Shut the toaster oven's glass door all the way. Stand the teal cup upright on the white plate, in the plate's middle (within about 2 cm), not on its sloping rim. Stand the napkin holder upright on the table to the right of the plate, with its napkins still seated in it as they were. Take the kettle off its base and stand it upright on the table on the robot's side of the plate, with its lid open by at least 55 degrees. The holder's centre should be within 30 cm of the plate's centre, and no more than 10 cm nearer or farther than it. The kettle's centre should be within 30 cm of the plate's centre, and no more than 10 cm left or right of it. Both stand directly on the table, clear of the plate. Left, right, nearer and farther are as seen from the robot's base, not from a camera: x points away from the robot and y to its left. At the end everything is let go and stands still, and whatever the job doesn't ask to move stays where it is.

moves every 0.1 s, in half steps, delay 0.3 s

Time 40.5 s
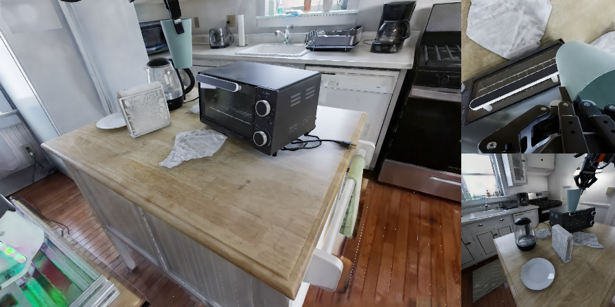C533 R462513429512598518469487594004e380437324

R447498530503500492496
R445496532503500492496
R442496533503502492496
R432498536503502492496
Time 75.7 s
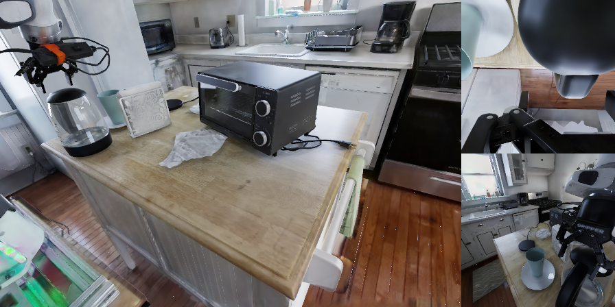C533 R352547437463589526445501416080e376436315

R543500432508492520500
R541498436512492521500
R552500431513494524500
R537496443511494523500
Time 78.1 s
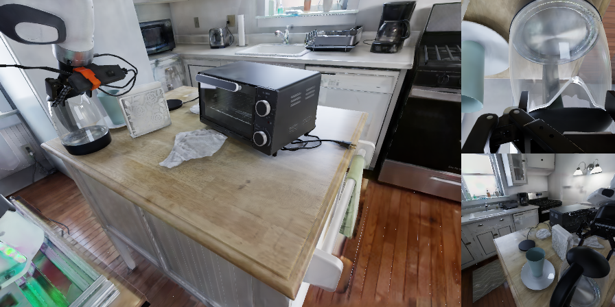C533 R372554423448579533447500415080e384438305

R454420510502496507500
R449426512500496506500
R444430514500496506500
R450446510498496506500
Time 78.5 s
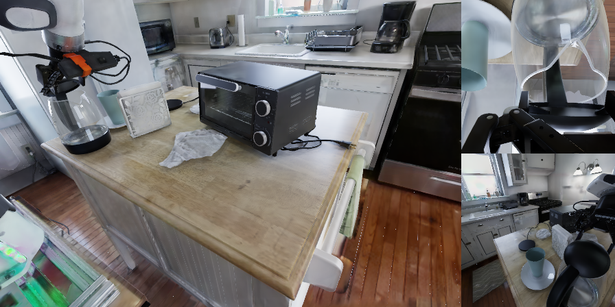C533 R368545426448578535446501416080e383439301

R458460506498496506500
R466472501498496506500
R469476498498496506500
R471480498498496506500
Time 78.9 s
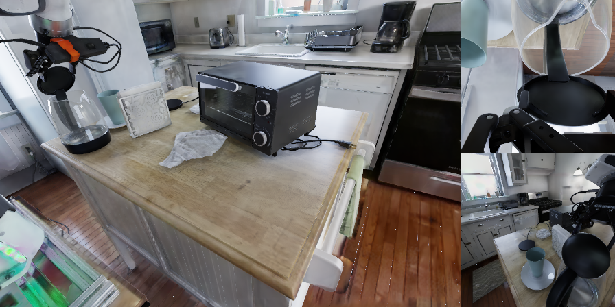C533 R362537430448578535446502416080e381439299

R471480498498494506500
R470480500498494506500
R473482497498496506500
R479486495498496506500
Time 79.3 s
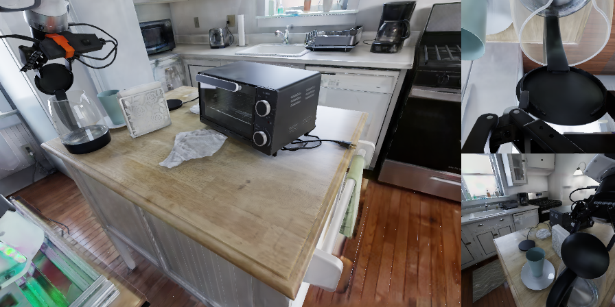C533 R359534432448578535445502416080e381439299

R481490493498496506500
R484492492498496506500
R486492493498496506500
R486492493498496506500
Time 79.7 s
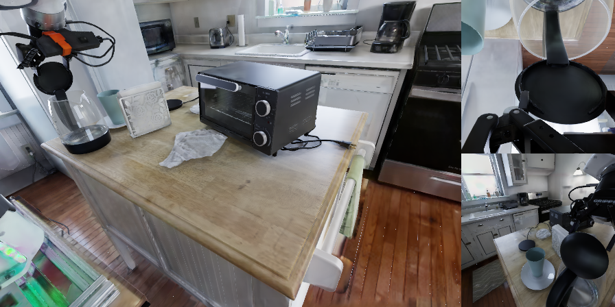C533 R358533432448578535446502416080e381439300

R487492494498496506500
R489492494
R491496495
R495498496
R497500497
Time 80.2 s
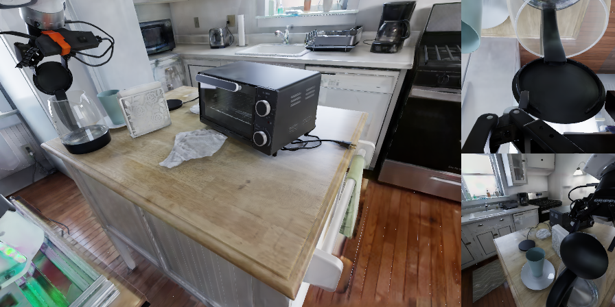C533 R357533432447577534447501415080e381439300

R497500497
hold
hold
hold
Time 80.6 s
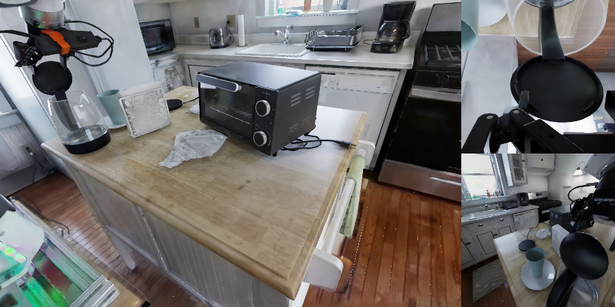C533 R356532432446577534447500415080e381439300

hold
hold
hold
R522496486503500499507
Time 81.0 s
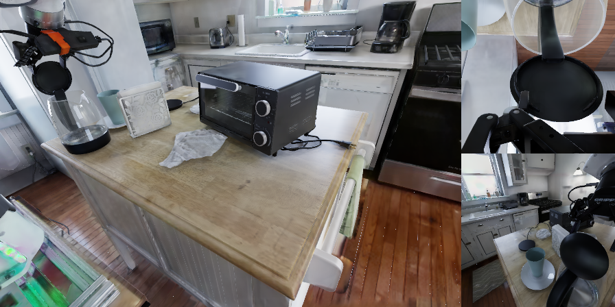C533 R356532432445577533447499415080e381439299

R541492472503500499507
R563470460503500499505
R580450454
R586420454504500495500
R583400455502500494500
R564422469502502494500
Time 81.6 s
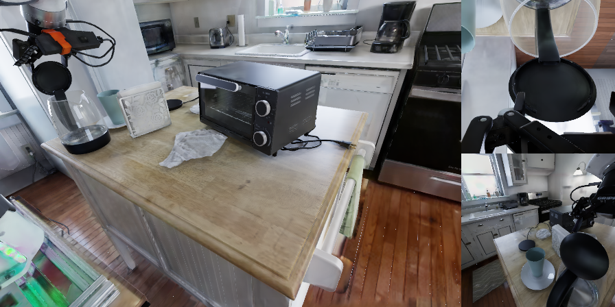C533 R359530429444576533447497415088e382440296

R544450484500502494500
R527484495498502493500
R521502501496502492500
R522506503497504490500
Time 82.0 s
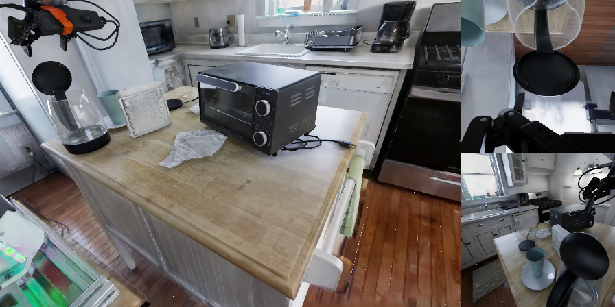C533 R368518423442574534448499414088e381443286

R524506504497504490500
R521504505496504492500
R516500508498502495500
R510500508
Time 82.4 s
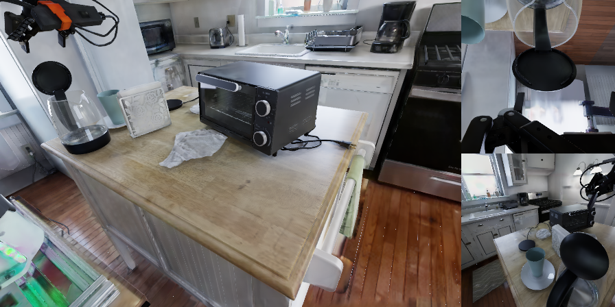C533 R368517421443575534449499414088e380444284

R504500506
R501502504
hold
hold
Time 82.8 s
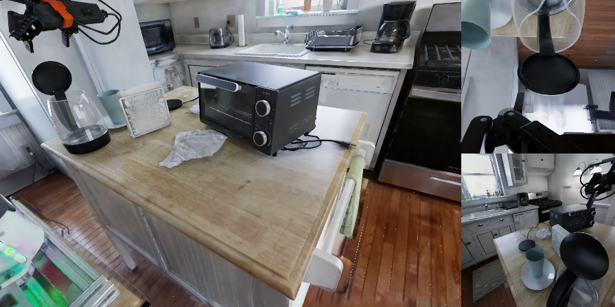C533 R371517422445576534447500415088e380444285

hold
hold
R499498497
hold
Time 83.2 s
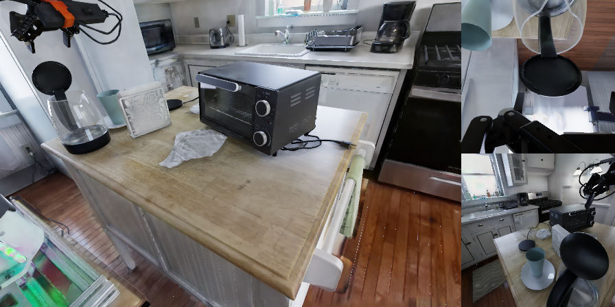C533 R371517423445577533447500415088e380443286

hold
hold
hold
hold
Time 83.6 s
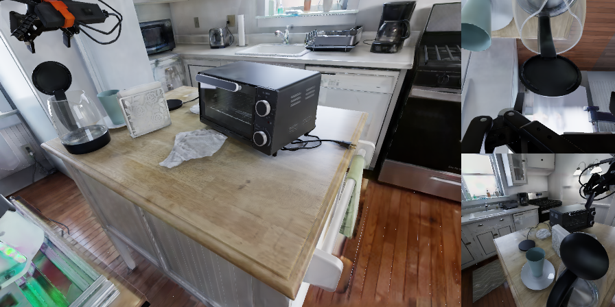C533 R371517422445577533448499415088e380443286

hold
hold
hold
hold
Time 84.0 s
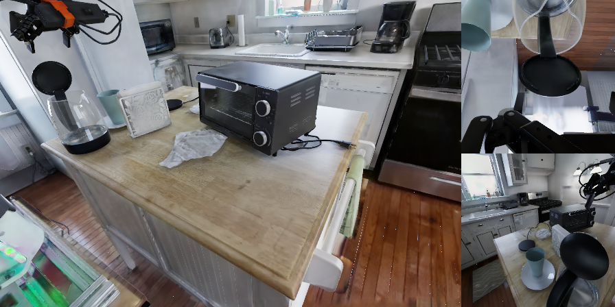C533 R371517422445577533448499415088e380443286

hold
hold
hold
hold
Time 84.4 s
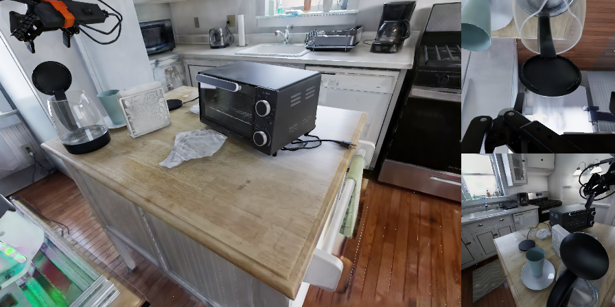C533 R371517422445577533448499415088e380443286

done
